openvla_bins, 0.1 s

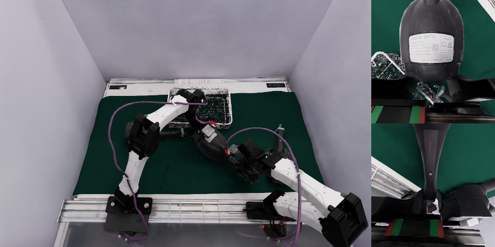R 281 230 906, -7 35 94, 66 -69 31, 40. L 80 61 998, 52 74 43, -69 66 -31, 73. Camera 964, -4 -54 -84

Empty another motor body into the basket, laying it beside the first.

126 118 129 135 129 123 0 124 119 125 135 130 124 95
